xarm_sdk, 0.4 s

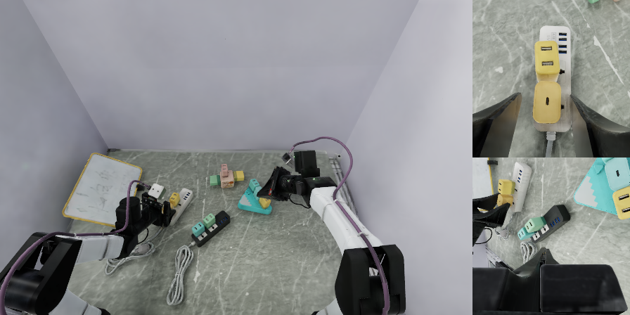R 384 -149 194, 47 64 -61, 7 -72 -69, 0. L 393 197 68, 84 -37 -40, -40 -92 1, 58. Camera -61 -64 864, 67 0 -74, 1 -100 1
right.set_servo_cartesian([384.1, -148.6, 194.4, -131.5, -22.7, -17.7])
right.set_gripper_position(0)
left.set_servo_cartesian([393.0, 197.5, 68.4, 178.7, -66.2, -22.3])
left.set_gripper_position(533)

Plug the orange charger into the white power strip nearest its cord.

right.set_servo_cartesian([384.0, -148.5, 194.2, -131.6, -22.6, -17.7])
left.set_servo_cartesian([374.1, 206.0, 167.7, 180.3, -66.7, -23.7])
left.set_gripper_position(537)
